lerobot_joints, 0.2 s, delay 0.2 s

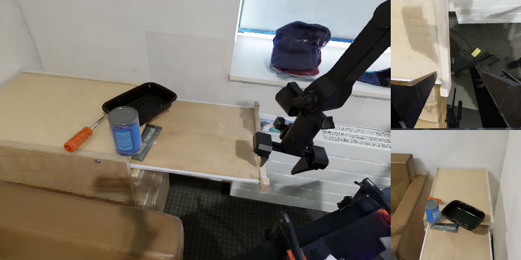R joints -5 133 59 -11 -7 27, 348 -8 -15, 10 12 -99, -51 -85 -15, 86. Camera 47 395 492, 68 -33 -66, -40 -92 5
{"j1.pos": -4.9, "j2.pos": 132.7, "j3.pos": 59.5, "j4.pos": -11.5, "j5.pos": -7.1, "j6.pos": 26.5, "grip.pos": 100}

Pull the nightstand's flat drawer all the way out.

{"j1.pos": -5.1, "j2.pos": 122.8, "j3.pos": 59.1, "j4.pos": -20.6, "j5.pos": -7.3, "j6.pos": 26.5, "grip.pos": 100}
